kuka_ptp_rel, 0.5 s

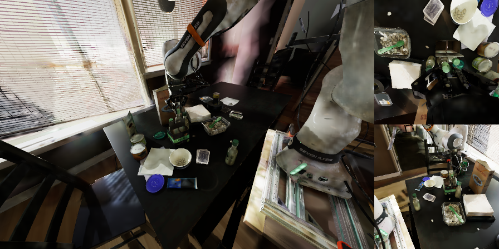R joints 8 21 -2 -114 1 135 33, 604 69 208, 0 0 -100, 44 90 0, 27. Camera 193 497 541, 50 -63 -59, -80 -60 -4

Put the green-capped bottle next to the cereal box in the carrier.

PTP_REL {A1 0.01, A2 1.43, A3 0.06, A4 -0.30, A5 0.06, A6 1.73, A7 0.02}
GRIP(0.0)
